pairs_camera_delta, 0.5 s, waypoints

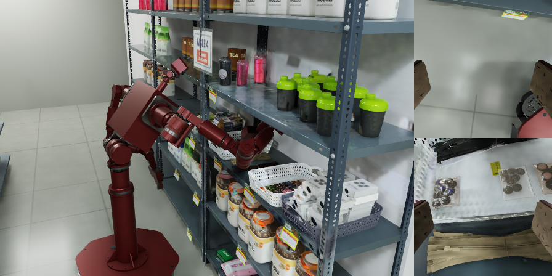R 226 17 2001, -31 41 86, 95 3 33, 74. L -347 338 2666, 20 88 44, 50 30 -81, 74. Base. Head -30 56. Camera 814, 0 -94 -34

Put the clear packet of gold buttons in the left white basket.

R: position x=+190 y=+60 z=-74 rotation rx=-8.4 ry=+24.5 rz=+0.4 grip=-1 | L: position x=+0 y=+0 z=+0 | head pan=+0.0 tilt=+0.1
